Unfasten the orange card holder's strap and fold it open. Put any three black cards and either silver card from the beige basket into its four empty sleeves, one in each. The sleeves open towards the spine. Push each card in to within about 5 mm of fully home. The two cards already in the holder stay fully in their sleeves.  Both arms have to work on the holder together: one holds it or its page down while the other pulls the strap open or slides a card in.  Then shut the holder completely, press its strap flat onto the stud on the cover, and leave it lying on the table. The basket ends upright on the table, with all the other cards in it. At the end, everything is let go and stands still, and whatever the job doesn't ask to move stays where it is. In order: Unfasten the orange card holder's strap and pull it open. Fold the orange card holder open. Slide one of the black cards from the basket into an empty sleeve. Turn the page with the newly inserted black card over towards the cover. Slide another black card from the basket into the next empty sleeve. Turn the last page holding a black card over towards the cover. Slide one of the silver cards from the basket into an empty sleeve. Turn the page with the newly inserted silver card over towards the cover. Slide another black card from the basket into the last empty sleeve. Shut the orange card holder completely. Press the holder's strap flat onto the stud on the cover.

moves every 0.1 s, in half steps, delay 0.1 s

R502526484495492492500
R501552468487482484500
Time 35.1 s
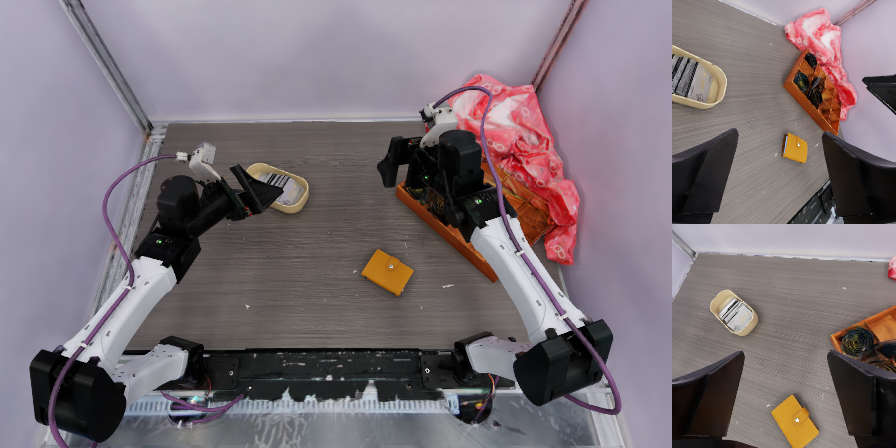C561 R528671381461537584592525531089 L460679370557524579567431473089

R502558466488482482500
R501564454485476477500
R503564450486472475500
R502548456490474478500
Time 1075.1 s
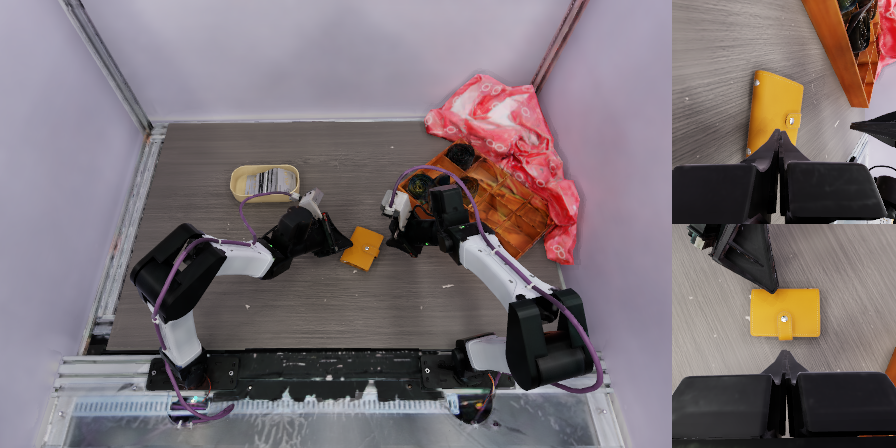C561 R525718357426558533541501591000 L505729364570547554564425481000

L508480509505500492500
L505488504
L503496501
hold
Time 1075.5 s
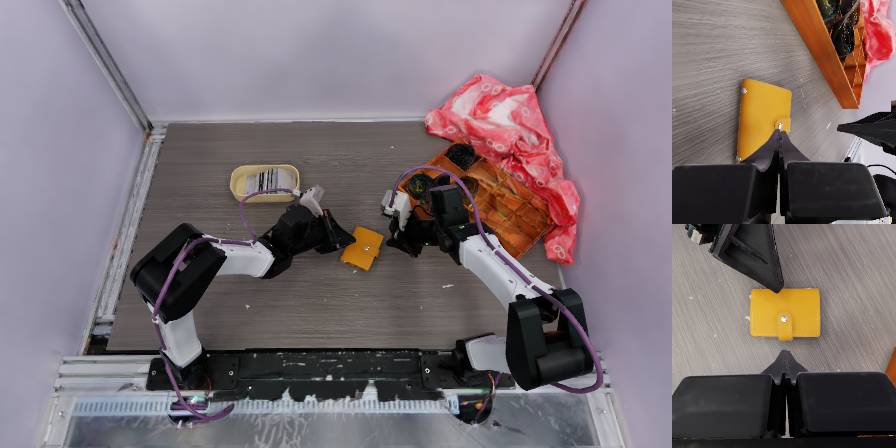C561 R525718357426558533541501591000 L507726366572542555561424478000

hold
L497504499
L497504499
L497504499
L499504498
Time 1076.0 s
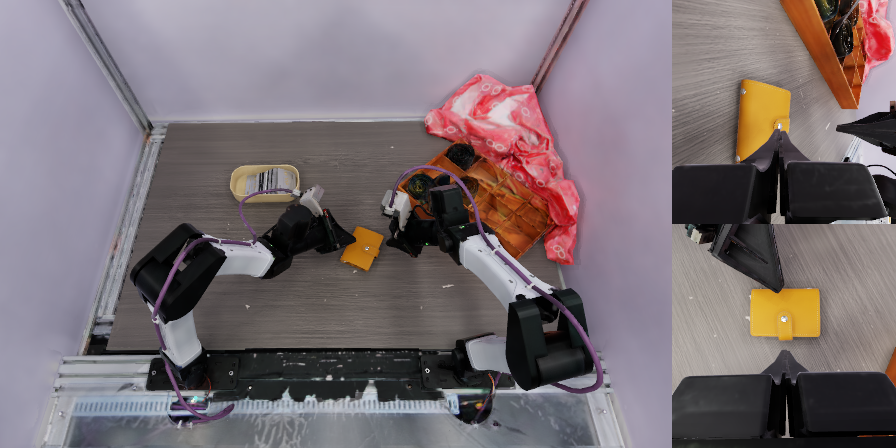C561 R525718357426558533541501591000 L507726366572542555561423479000

L499504498
L499504498
L497504499
R508482483497510495540 L478482495501504516540
R516462466494520487540 L457460489501508528540
R523442451491528482540 L441444479504512540540
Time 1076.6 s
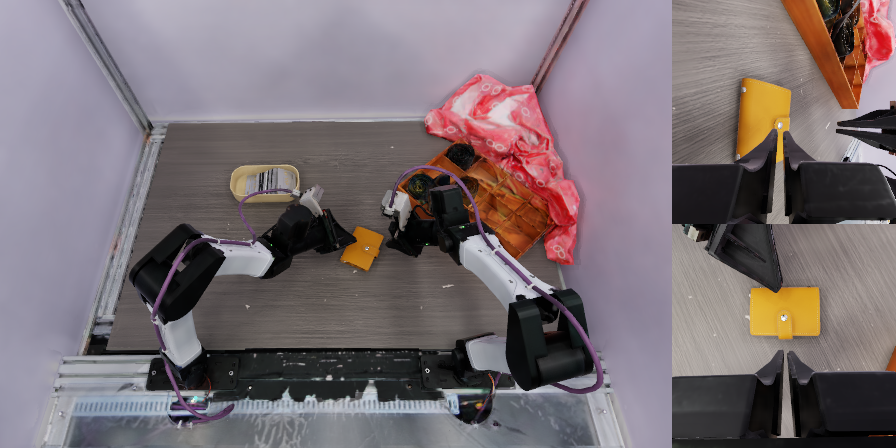C561 R526717356428561534544502590037 L505724364571545554563425479037

R525428443490532480516 L428442473504514547516
R518456455489526486512 L422474460500514552512
R516492466483518489505 L421514451493512555505
R511520476483512492500 L423538452489510553500
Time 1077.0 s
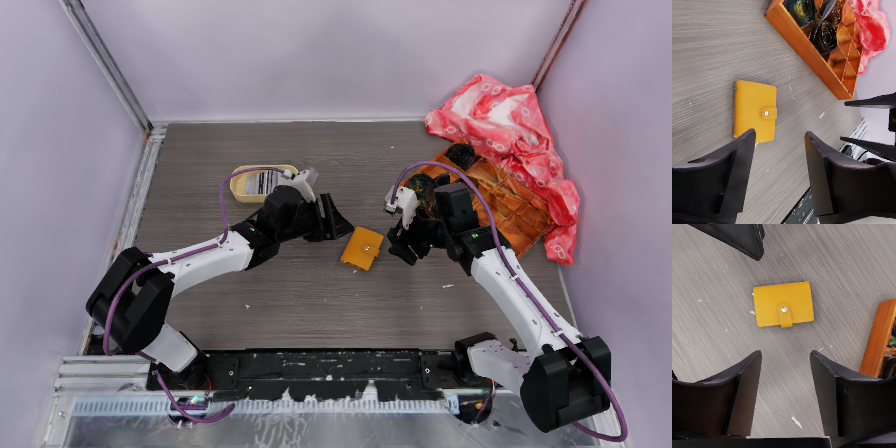C561 R529706352436564543554497584053 L498708362569549553570436469052

R506520484487506494500 L439546465488506544500
R501512490493504497500 L450534475492504536500
R497508492 L456522481496502531500
R496506493 L459514484499502527500
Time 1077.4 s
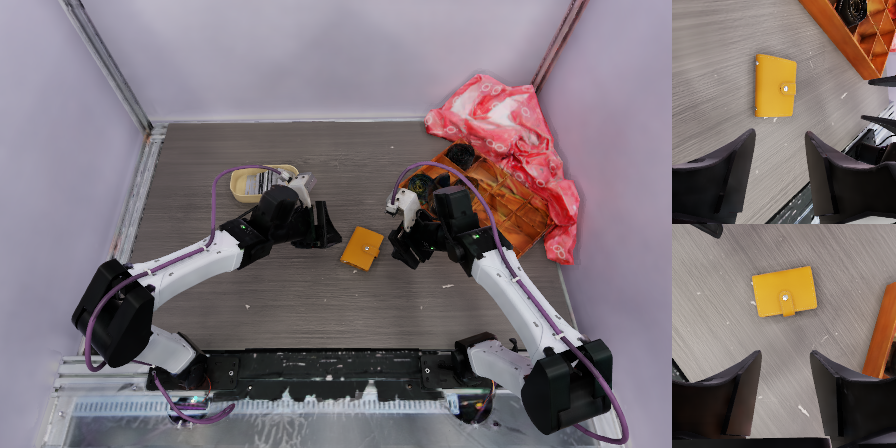C561 R530707350439567542556499583053 L492711357562561549578446469052

R497504495 L464506485499502524500
R498504497 L469506489500504522500
R499504498 L471510488500504522500
R499504498 L471512488497502521500
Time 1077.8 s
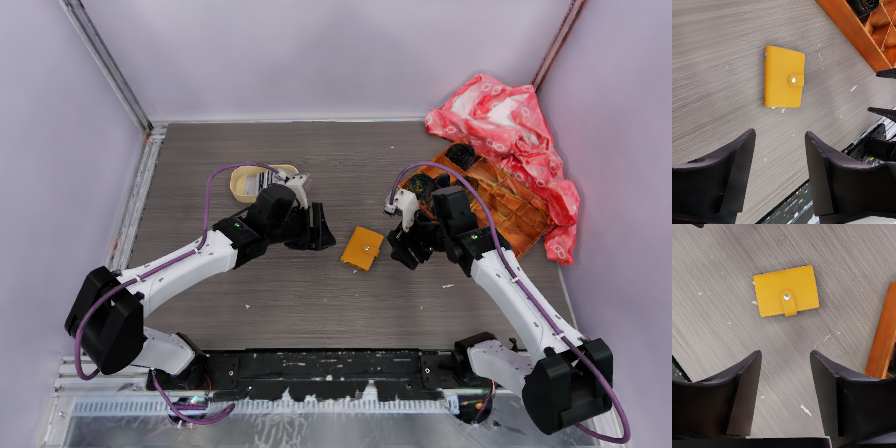C561 R530708350439568542557500582053 L489709355559564548581451467052

R499504498 L471512488499502520500
L476510492499502517500
L480512494500502514500
L485514495499500513500
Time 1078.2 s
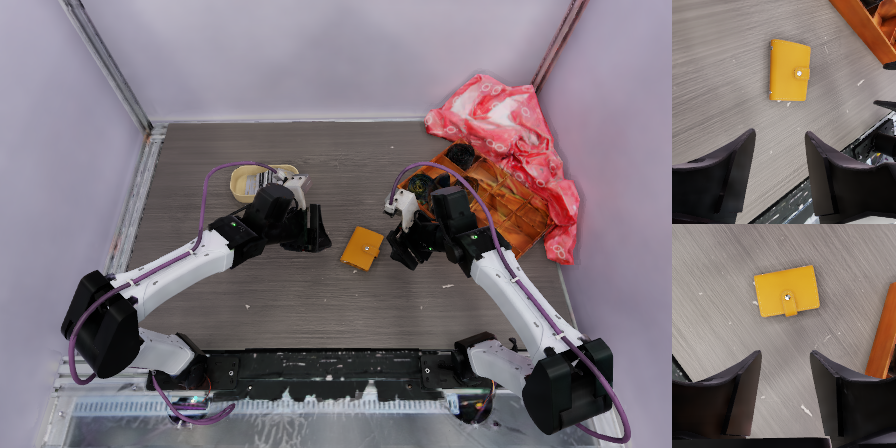C561 R529708350439568542556500583053 L486708354557567548582454466052

L487516499498500511500
L488514500499500510500
L489512502499500510500
L493512500498500508500
